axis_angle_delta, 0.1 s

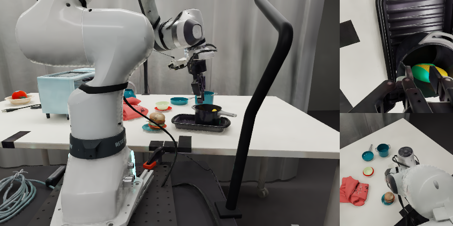R 431 -326 129, 3 -16 -99, 89 -44 9, 30. Camera -485 -121 338, 96 -8 -28, -8 -100 0

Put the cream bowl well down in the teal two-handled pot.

position: 2.7 1.3 0.9; rotation: 0.00 -0.22 0.98 14.7; gripper: 3.0
